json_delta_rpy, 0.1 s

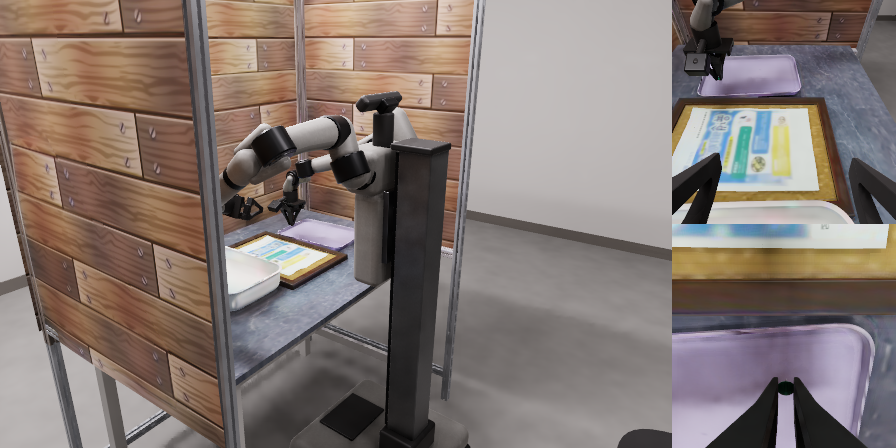R 535 -133 70, 0 -1 -100, 100 5 0, 9. L 353 225 262, 0 -95 -33, -100 0 0, 80. Base. Camera -768 1194 739, 59 -73 -34, -78 -63 0

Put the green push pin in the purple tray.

{"right": {"position": {"x": -4.1, "y": -13.8, "z": -1.8}, "rotation": {"roll": 0.0, "pitch": 0.1, "yaw": 0.2}, "grip": 0.04}, "left": {"grip": 0.88}}
